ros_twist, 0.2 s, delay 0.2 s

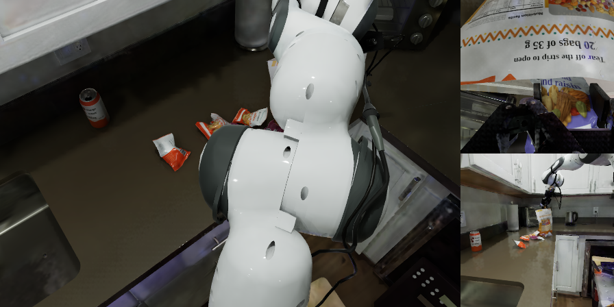R 573 -544 267, 35 -15 -92, 23 97 -7, 54. Camera 1 7 911, 50 -25 -83, -46 -89 0

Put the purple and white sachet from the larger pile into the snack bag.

twist: {linear: {x: -0.002, y: -0.002, z: -0.021}, angular: {x: 0.00, y: 0.01, z: -0.02}}
gripper: {position: 0.014}
